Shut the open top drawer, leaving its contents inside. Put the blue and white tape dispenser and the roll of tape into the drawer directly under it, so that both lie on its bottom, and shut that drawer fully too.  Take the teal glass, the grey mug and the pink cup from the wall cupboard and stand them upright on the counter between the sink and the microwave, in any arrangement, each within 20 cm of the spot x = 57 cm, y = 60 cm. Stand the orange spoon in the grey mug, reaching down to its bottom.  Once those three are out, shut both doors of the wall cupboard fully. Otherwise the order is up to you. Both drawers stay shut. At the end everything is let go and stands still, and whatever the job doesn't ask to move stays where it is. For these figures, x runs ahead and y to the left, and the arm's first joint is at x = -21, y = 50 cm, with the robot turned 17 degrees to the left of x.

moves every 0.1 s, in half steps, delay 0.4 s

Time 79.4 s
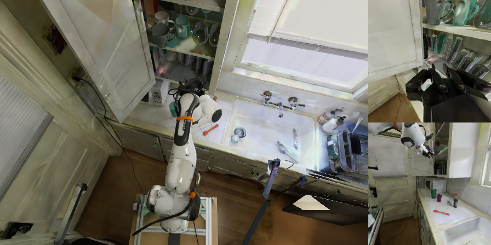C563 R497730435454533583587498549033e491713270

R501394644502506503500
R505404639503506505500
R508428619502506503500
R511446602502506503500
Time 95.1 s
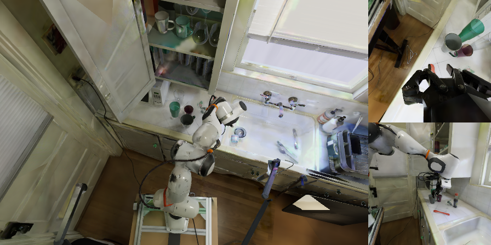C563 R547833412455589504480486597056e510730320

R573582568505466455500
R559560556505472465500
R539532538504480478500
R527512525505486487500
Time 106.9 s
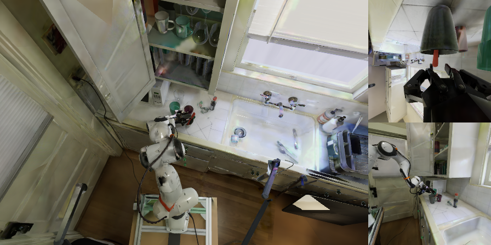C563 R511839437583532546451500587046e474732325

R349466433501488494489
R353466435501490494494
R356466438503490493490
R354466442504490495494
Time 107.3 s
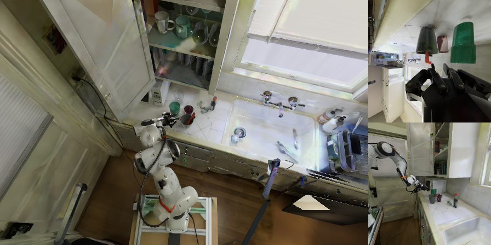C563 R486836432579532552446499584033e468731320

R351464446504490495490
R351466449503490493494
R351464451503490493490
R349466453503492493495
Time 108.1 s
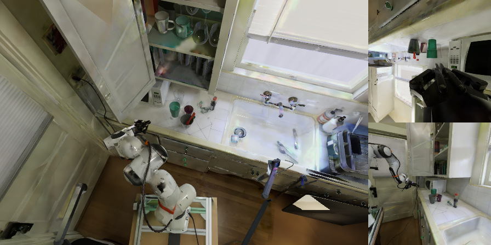C563 R435829417569531566431499572009e456731312

R375406451504496495500
R388392452504498495500
R412376469504500495500
R432366484501502494500
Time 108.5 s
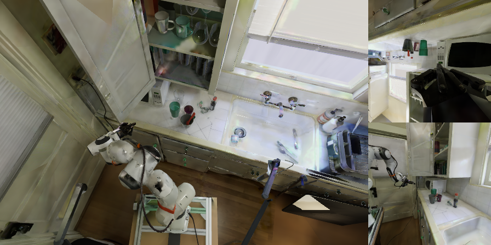C563 R411823411563531571425499566001e450733309

R465362510
R490360527500506497500
R515372528500506497500
R532382524500506497500
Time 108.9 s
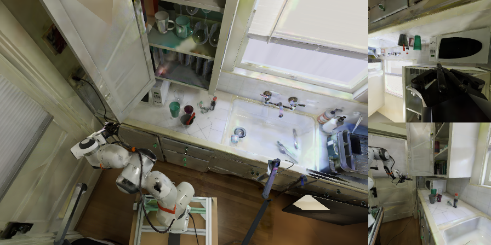C563 R392807406559529575422499562000e447733306

R551416503500506497500
R561446482
R566472465
R569490456
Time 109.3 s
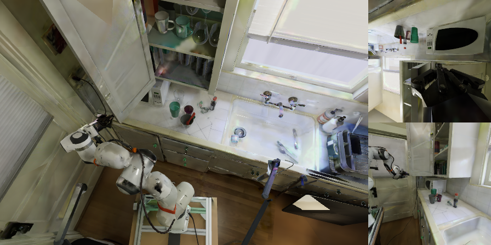C563 R388788411559529575421499562000e448732305

R583496448
R593496444502504499500
R621496436504506499500
R641496430506508501500
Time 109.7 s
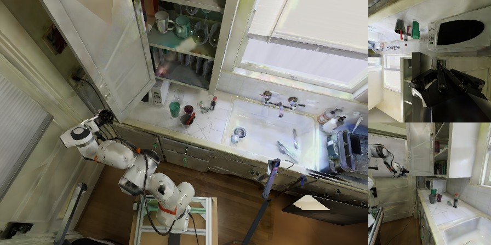C563 R394780412560529574422500563000e452728303

R660496428506508501500
R671496430505510504500
R677498439505510504500
R679500445505508504500
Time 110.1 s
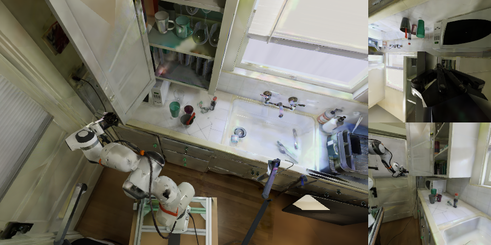C563 R404779407562528573423502564000e459723298

R680502456505508504500
R680504463505508504500
R681502475507508503500
R677502483508508501500
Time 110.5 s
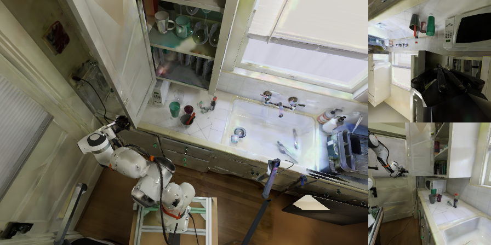C563 R425778401566526570427503568000e471717290

R671500496507508500500
R667500507507506500500
R660500519507506500500
R656502527507506500500
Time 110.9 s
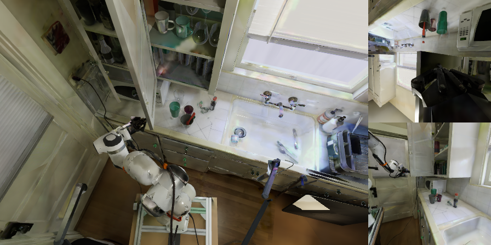C563 R449779399570526566431503572000e483714281

R651502537506506498500
R646502547506508498500
R638502557506508498500
R631502564506508498500
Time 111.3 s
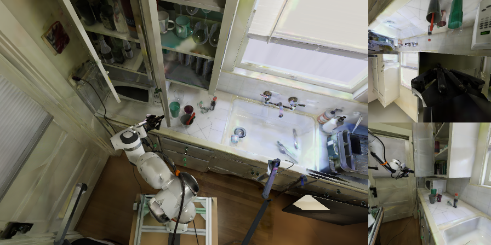C563 R472778402573525563434502575000e491713275

R621504578506508498500
R615504593506508498500
R603506608506508498500
R599506619506510498500
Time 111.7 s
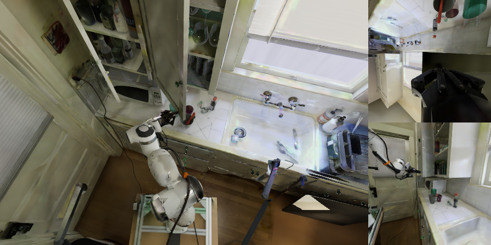C563 R494778410576523560438501578000e494713274

R589508626505510497500
R581506632505510497500
R563506617505506497500
R548506603505504497500
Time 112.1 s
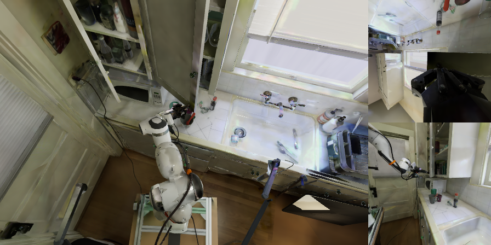C563 R511778422579522558441501581000e493714281

R532504583
R521500568
R516498557
R517498552
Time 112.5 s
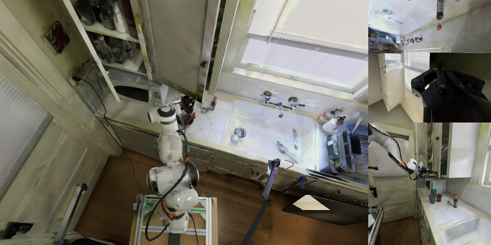C563 R524778438581522554445500583000e489716295

R517498549
R517498549
R518500546
R517500544
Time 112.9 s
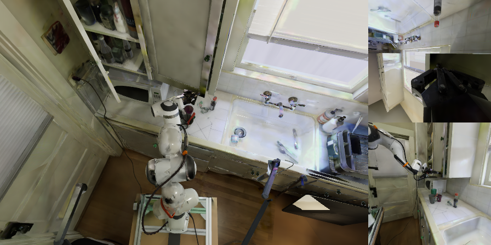C563 R527779448582521553445500584000e487719304

R511500534
R508502521
R504502512
R505502514
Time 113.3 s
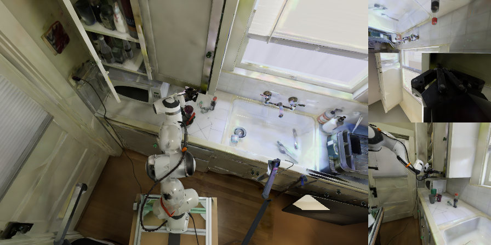C563 R529778453582520554445500584000e486720308

R505502514
R505502514
R505502514
R505502514
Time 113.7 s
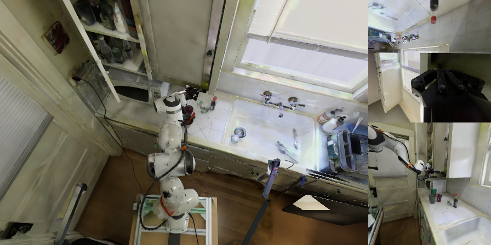C563 R530778455582520554445500584000e486721310

R505502514
R505502514
R505502514
R505502514
R505502514
R487498502
R470494492
R431488478500496500500
R396484463500494500500
R361484459500490500500
R344486456500486500500
R335490457499484498500
R337494461499482498500
R340496461499482498500
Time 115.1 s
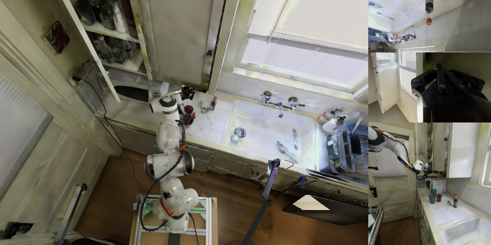C563 R520778455579520558441500581000e484721308

R343496462499482498500
R346496455500484500500
R345494450500484500500
R346494445499482498500
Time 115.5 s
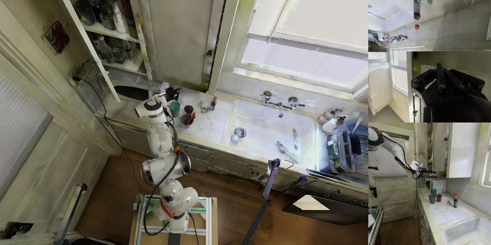C563 R492776454572520567432500573000e481720305

R347494439499482498500
R353494430499482498500
R355494423500484500500
R360494416500484500500
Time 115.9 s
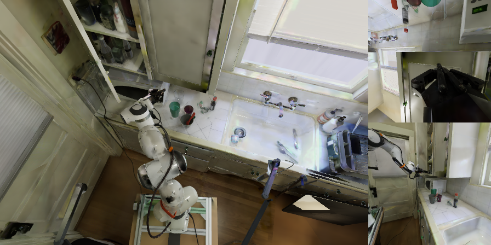C563 R465777451562520576423499563000e477719303

R362496409500484497500
R366496404500484497500
R370498399500484497500
R371500398500486497500
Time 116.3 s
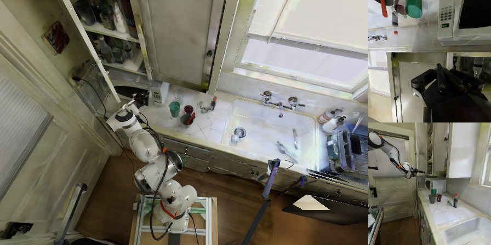C563 R436777443550521584414499551000e473719301

R374500398500486497500
R371502422500488497500
R369504446502488499500
R374508496
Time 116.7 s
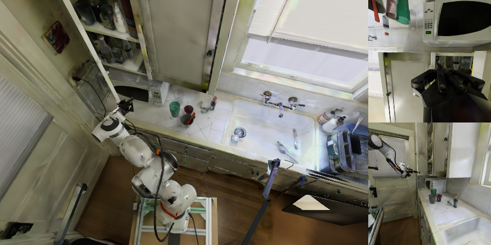C563 R411777430539521590408499540000e469719298

R380510541
R395512577
R406514599500506497500
R450510592500506497500
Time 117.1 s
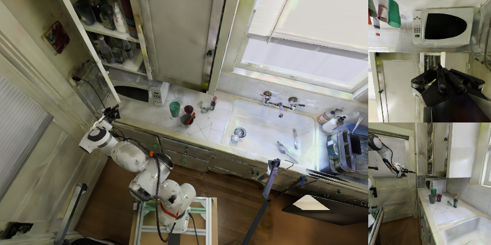C563 R390777420529521593405499530000e464722298

R486506581503506498500
R519498562503506498500
R532492549
R542488542
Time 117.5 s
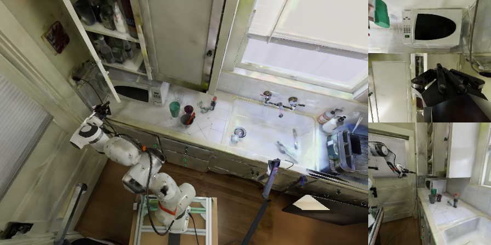C563 R378778429529522593404500529000e456728306

R548488540
R569488552
R593488562
R612488575
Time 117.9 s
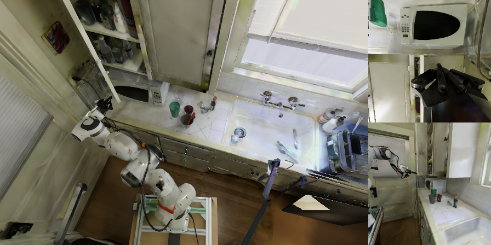C563 R381780439532522592406500533000e453732312

R625490583503500498500
R621490588
R613490591
R597490596502500499500
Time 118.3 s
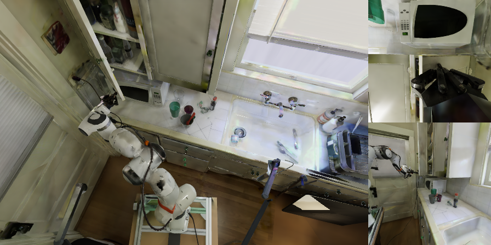C563 R389780449532522592406500533000e456732314

R582490602
R558492596
R538496588
R519498572
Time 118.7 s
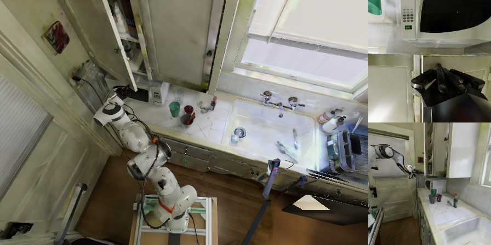C563 R408780464533523592406500534000e461732318

R504500558
R497498551
R496498547
R499496547
